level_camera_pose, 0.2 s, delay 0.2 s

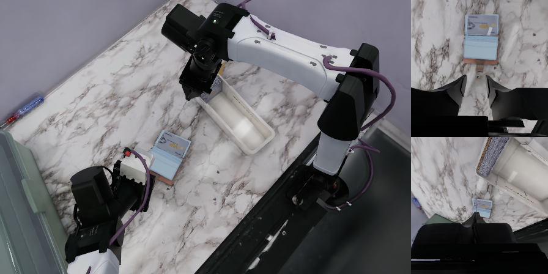R -39 603 315, -19 97 14, 89 23 -40, 0. L -167 678 93, 26 73 64, 93 0 -38, 43. Camera 752, 0 95 31, 100 0 0
R490651329481597514589523460000 L458669273526573564593500462043

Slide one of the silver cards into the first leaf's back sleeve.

R490651328481597514589523459000 L460675275529570565591500459044
